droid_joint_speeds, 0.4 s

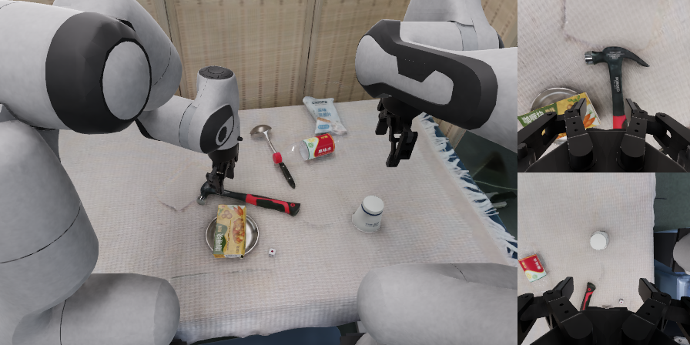R joints -1 -40 0 -153 0 112 45, 333 -255 311, 0 0 -100, -100 2 0, 85. L joints -1 8 -19 -143 5 149 -135, 436 88 91, -3 1 -100, 91 -42 -3, 52. Camera -184 25 835, 66 -3 -75, -3 -100 1

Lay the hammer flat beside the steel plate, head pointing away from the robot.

[0.00, 0.00, 0.00, 0.00, 0.00, 0.00, 0.00, 0.00, -0.04, 0.04, 0.05, 0.03, 0.04, 0.03, -0.20, 0.39]
